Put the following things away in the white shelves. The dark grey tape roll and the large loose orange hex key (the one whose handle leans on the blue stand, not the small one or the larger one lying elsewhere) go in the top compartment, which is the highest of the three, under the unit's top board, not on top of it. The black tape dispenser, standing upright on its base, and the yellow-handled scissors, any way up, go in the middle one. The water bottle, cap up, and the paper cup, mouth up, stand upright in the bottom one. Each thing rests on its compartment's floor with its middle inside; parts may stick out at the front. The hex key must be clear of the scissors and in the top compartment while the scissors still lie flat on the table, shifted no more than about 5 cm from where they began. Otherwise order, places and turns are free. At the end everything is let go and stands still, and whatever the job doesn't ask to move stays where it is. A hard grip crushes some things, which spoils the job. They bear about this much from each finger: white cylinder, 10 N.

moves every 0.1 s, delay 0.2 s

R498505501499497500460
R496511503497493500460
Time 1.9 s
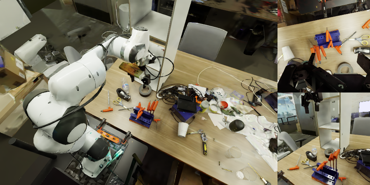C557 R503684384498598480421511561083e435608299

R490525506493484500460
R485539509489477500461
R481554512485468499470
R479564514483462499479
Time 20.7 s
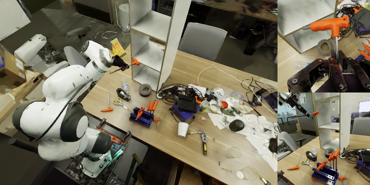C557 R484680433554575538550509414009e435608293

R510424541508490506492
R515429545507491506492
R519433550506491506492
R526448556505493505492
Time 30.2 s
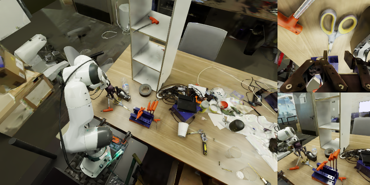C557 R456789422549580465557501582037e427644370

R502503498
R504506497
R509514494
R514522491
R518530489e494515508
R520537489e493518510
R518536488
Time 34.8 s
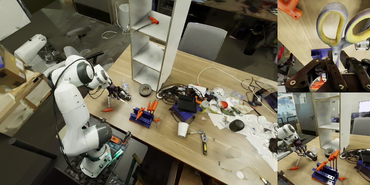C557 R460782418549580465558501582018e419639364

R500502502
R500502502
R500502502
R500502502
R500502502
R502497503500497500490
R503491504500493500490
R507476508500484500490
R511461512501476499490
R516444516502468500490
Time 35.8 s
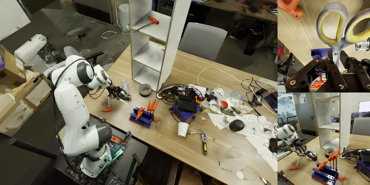C557 R461781419550580466554502584018e419637362

R518433516502463501490
R520428517502460502490
R521428516501458503490
R522431517501457503490
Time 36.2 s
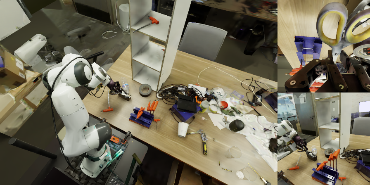C557 R467765427561578484524501597018e421629354

R522434517500457503490
R522437519500457503490
R522439522500457503490
R524441526500456503490
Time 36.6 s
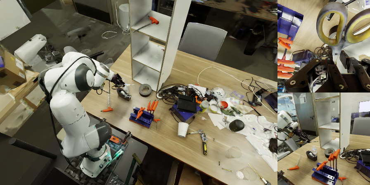C557 R475745436561578510482502598018e430618341

R526443529500456503490
R529449533500457502490
R529455536501459501490
R521470527501470500490
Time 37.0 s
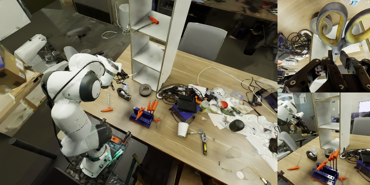C557 R483729446549580533443501582018e439613331

R522479535501476499490
R521485541501479498490
R517491538501484498490
R524497546501488497490
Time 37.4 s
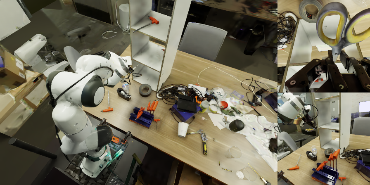C557 R491720454537581545423499564018e443613330

R528502552501492498490
R534504560501494498490
R538506565502496497490
R541508567501497497490
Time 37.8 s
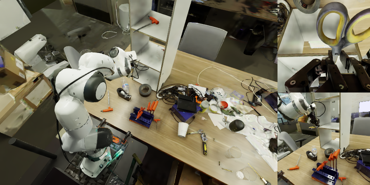C557 R497718465532581548418499557018e444616338

R541509568
R541509568
R541508568
R539508564
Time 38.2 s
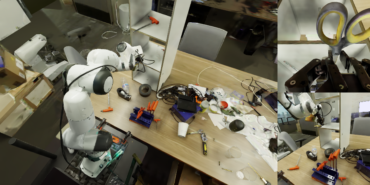C557 R508720481533581549417500555018e449625350

R537510560
R530513550
R525516541
R518517530
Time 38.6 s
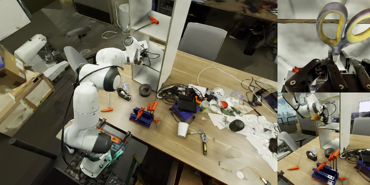C557 R518722497533580549417501555018e455636361

R513517522
R509513515
R507510511
R505506508
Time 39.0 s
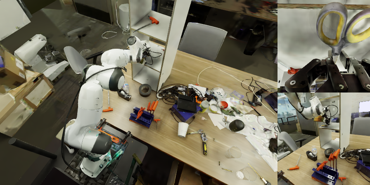C557 R520726501533580549417501555018e458642366

R505503506
R504502505500500500520
R504502504500500500520
R504502503500500500520
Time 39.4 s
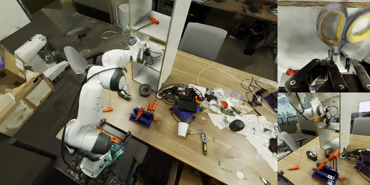C557 R521727503533580550416501555018e458644367

R504503503500500501512
R504504502
R503504502
R502503502
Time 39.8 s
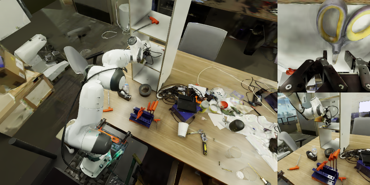C557 R522727503533580550417500555038e459644367

hold
hold
R498499500
R499499499
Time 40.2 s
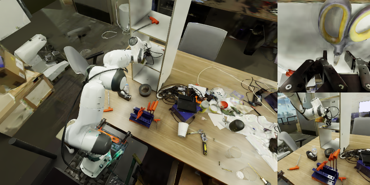C557 R522728504533580550416500555038e460645368

R500499498
R500499498
R500499498
R500499498
R500499498
R500499498
R499497496
R497494495
R492488487
R487483479
R477481463
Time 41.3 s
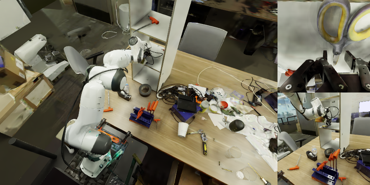C557 R522726504533580550416500555038e459643366

R467481450
R459484436499499499500
R454487426
R454495422497495496522
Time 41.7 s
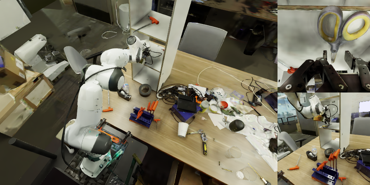C557 R516722497532581550416500554038e456636361

R456501422494490493522
R463512431489480488520
R469520440485473484511
R477529452481465480500
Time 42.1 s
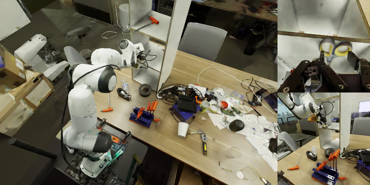C557 R504723477533583546410514541059e450624350

R484535462479460478500
R489540472477458476500
R493543478477457476500
R497547484476457475500
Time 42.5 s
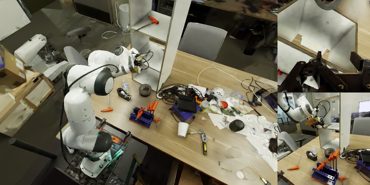C557 R499734466535585539408539498060e449622347

R501550488476457475500
R504552491476457475500
R506552495475457475500
R507551500476457475500
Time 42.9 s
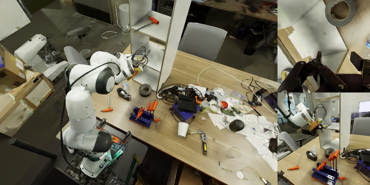C557 R499747461540585534427552455060e449625351

R507550504476457474500
R507551506476457474500
R508551507476457473500
R509551509476457473500
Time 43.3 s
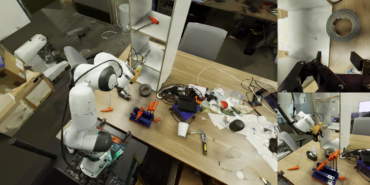C557 R500762458546583530468547418060e449632359

R510552510476456474500
R509548512478460476500
R509545512479463478500
R507534512485471483500
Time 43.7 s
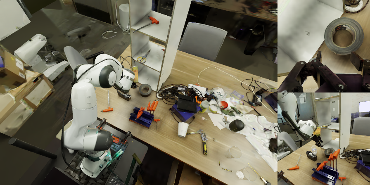C557 R503776457554578530517525405060e447641368

R505525511489478487500
R502514509494486492500
R500507507497491496500
R499503505499495498500
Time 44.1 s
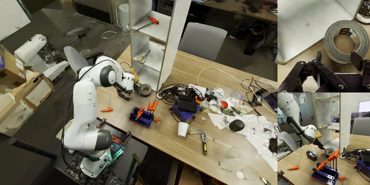C557 R505786459558575533542507410060e445649373

R499501503500496499500
R498502502500497499500
R497503501
R496503501
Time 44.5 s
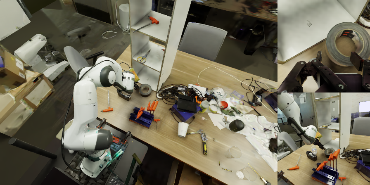C557 R506785460558574533545505411060e445651374

R496503501
R497503501
R499502501
hold
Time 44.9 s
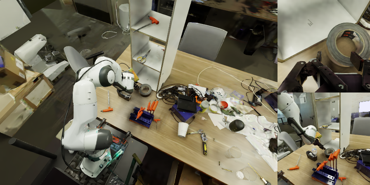C557 R505786460558574534546504411060e444651374

hold
hold
hold
hold
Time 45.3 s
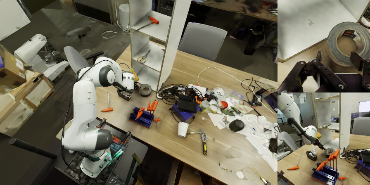C557 R505786461558574534546506411060e444652375

R502503501
R504506502
R510513506
R516520509
R522528512
R526533515
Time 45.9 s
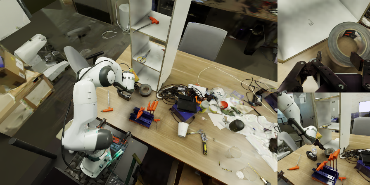C557 R507789462558574535546505411060e445655376

R525533516501500501500
R522532516
R516526515
R512520514
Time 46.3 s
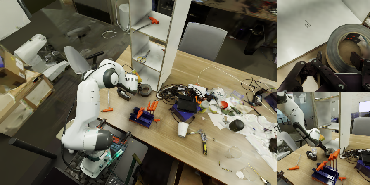C557 R514796464558574535546505411060e448662379

R507514511
R504510509
R502506506501501501460
R501504504500502501460
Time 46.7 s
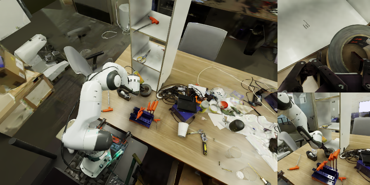C557 R517801467558573536547505412060e451669380

R500503502500502502460
R500502501500502502460
R500502500500501501461
R500502500500501501469
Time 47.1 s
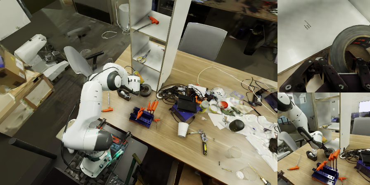C557 R517801468558573536547506412031e451670381

R500502500500501501469
R500502500500501501469
R499500499
R498498499
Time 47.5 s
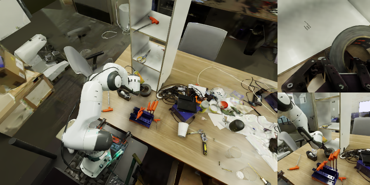C557 R517801468558573536546506412031e451670381

R495488497
R493478496
R488462493e496460488
R485445489e493445482
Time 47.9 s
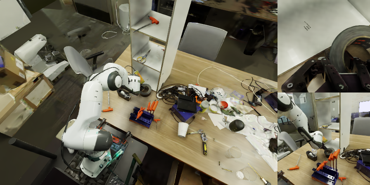C557 R517801468558573536546507411031e451668380

R484433484
R485427479
R488437477497501498490
R489449476497501497490
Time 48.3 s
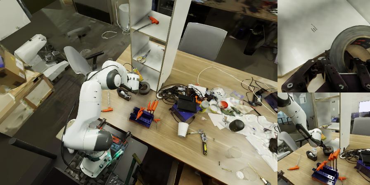C557 R512788469556574538547510412031e450659377

R492466477497501497490
R495478480497501497490
R498484483497501496490
R500485486497501496490
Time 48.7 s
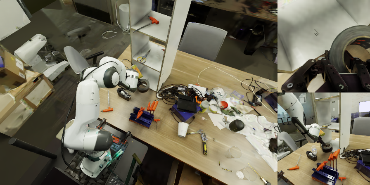C557 R510781467555575538547510412031e450652374

R500485489498501496490
R500483490498501496490
R499484492498501497490
R499487493
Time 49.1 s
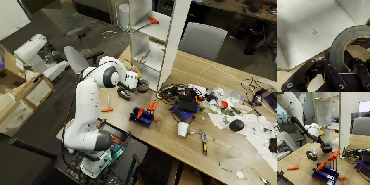C557 R510780465556574536546508412031e449650373

R500492494
R501498496
R502502498
R503503501
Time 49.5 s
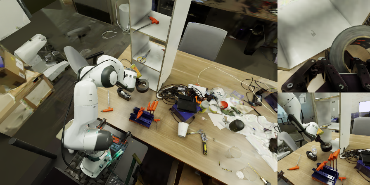C557 R509776463558574535546506411031e448646371

R503503503
R502502504
R502502504
R502503504
R501503504
R501503504
R501503504
R499496502
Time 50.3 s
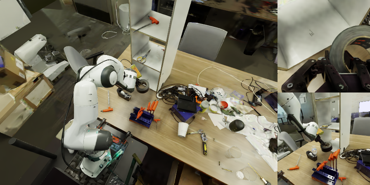C557 R510777463558574534545506411031e448646371

R498490499
R493472491501499500490
R489455483
R484433475501498500490
R480418466
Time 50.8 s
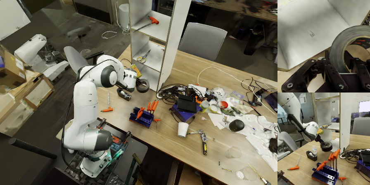C557 R510774464558573535546506411031e447643368

R479408461500499500490
R480405457
R482405458499499500490
R483407459
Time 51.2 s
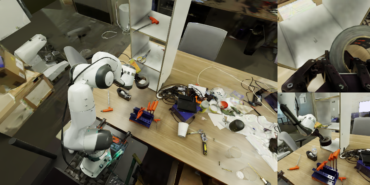C557 R508751460558572538548507413031e446630356

R485408463499498500490
R486410467
R488410472
R489410475500498500490
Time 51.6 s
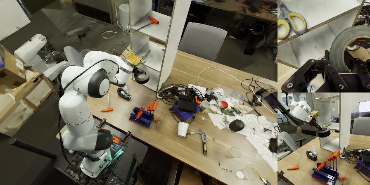C557 R506724454558571538549507413031e445616337

R491410480
R493411483500497500490
R496412486
R499410491500497499490
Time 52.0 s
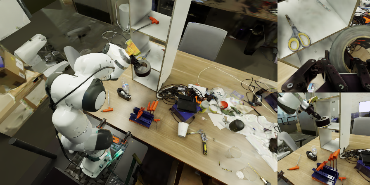C557 R506695450558572539550507414031e444610318

R503409498501497498490
R505409504501498498490
R509411512
R513413518501498498490
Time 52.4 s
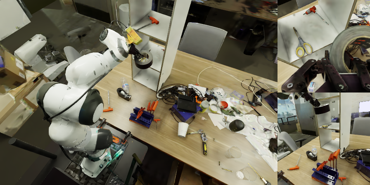C557 R508669449557571541552507415031e444608309

R519422529
R525431537
R532451548
R535466558
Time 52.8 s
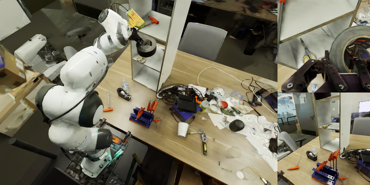C557 R512648452556571543553509416031e445609311

R537483565499500497490
R538492569499500497490
R540497569499501496490
R543498568500501496490
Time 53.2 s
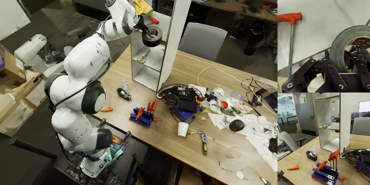C557 R521642466555572544554509417031e445612326

R541498563500501496490
R538498558500501496490
R530500548500501497490
R524503539
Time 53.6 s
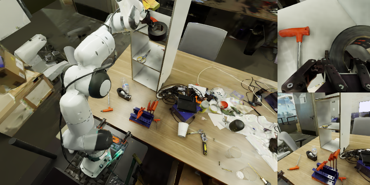C557 R532645482556571543554508416031e448621346

R516505528
R512505519
R508505512
R506507509
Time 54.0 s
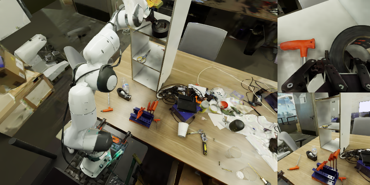C557 R537646491557570542554506416031e452630356

R505507507
R504507506
R504507505501501501523e509505503
R504507505501501501523e508505502
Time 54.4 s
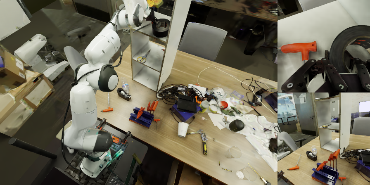C557 R537646492558570543555506417031e453631358

R504507504501501501523
R505505502500502500516
R504501501500502499508
R501498501
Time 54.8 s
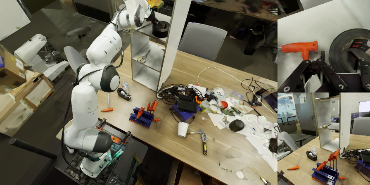C557 R538648493556570543555507417054e454632358

R500498500
R499498499
R500499498
R500500498
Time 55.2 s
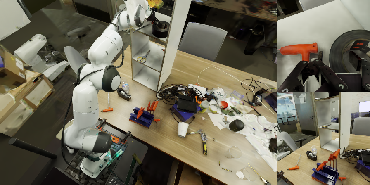C557 R538648493557570543554507416054e455633359

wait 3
R498498498
R496496496
R490490492
R485483488
R475478480
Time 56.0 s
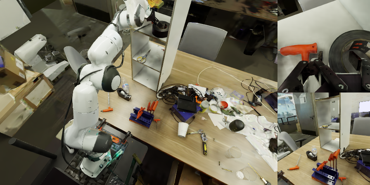C557 R538647493558570543554507416054e454632358

R467476472
R457480460
R451487450
R446499440499501504500
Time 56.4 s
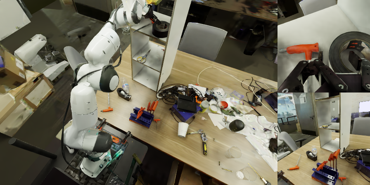C557 R531638489560568543554506416054e450626352

R444510434499502506500
R445529435500506509529
R448544438501510512529
R453562448503515515526
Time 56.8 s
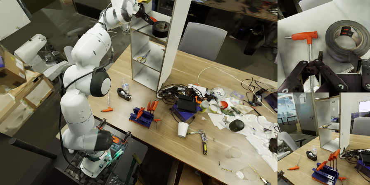C557 R517637476560569540549509413061e445617338

R457574457504519516517
R461581467504521517509
R465583474504522517500
R469582480505522517500
